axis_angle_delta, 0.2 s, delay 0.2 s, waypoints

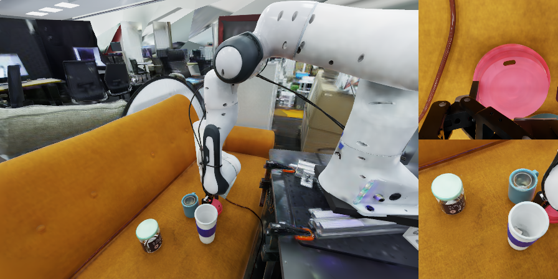R 432 -128 40, -4 1 -100, 23 97 0, 89. Camera 279 424 732, 24 -85 -48, -97 -25 -4

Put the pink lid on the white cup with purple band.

position: -0.2 -0.3 -0.6; rotation: -0.61 0.79 -0.01 1.5; gripper: 8.9
